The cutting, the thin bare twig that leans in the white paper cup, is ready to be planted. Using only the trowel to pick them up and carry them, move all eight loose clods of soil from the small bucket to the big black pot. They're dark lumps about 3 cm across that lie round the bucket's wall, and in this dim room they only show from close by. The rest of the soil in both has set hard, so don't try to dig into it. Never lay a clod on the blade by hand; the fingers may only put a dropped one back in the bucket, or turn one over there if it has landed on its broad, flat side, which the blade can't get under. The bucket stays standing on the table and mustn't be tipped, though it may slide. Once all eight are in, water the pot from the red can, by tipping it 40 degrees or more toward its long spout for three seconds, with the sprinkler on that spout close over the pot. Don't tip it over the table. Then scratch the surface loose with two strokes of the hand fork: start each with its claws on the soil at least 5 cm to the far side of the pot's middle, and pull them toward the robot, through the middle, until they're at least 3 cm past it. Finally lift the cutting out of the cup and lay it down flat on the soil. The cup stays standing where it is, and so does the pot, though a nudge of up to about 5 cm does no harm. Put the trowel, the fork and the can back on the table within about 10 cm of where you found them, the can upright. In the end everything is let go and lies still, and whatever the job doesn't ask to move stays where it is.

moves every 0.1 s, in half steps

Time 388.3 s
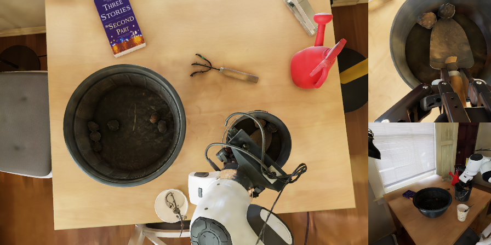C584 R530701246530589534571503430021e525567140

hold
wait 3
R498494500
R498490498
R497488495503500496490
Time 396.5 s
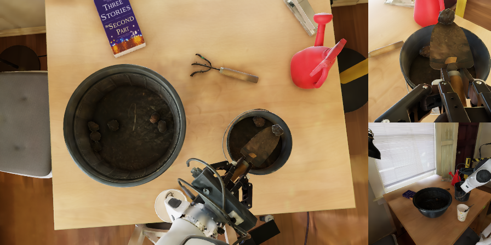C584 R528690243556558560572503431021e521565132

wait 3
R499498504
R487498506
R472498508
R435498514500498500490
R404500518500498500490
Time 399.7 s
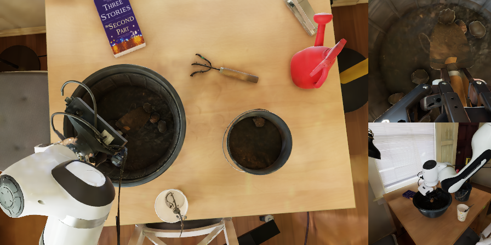C584 R450700262524592530575502434021e503585163

R486452496469494532490
R475444480476494525490
R468432469486494514490
R471418463491494507490
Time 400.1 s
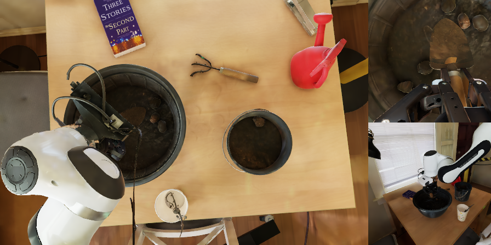C584 R447693262514597522576504435021e508583163

R485404465501494496490
R498394471510496489490
R525398471514494486490
R547406471517492484490
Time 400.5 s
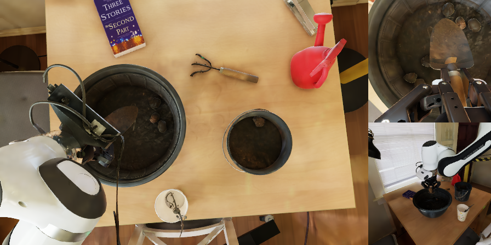C584 R446680260517595527577504437021e508578156

R583430460514490486490
R614450453512488488490
R652474444509482491490
R677488440509476495490
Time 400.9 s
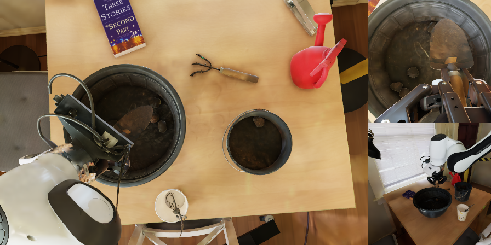C584 R459673257521592533581503441021e512571146

R699500431507472497490
R706506420504470499490
R705506414504470501490
R702504411504470501490
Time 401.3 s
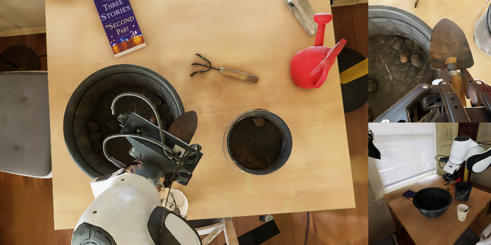C584 R489675251518591537588502452021e519565131

R693502412506472501490
R685502417506472501490
R659504425506474501490
R637506436506476503490
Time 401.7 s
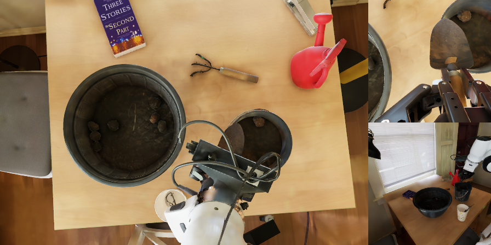C584 R517677242514591539593501463021e524562118

R599520450506480503490
R572532462503484505490
R540550476501488504490
R522564485501492504490
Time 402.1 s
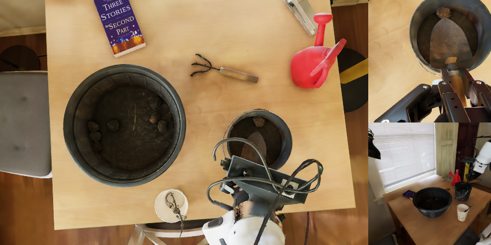C584 R530682237511591540595502468021e527562116

R509570497499494504490
R505572507497494504490
R510562516495496503490
R513550524493496503490
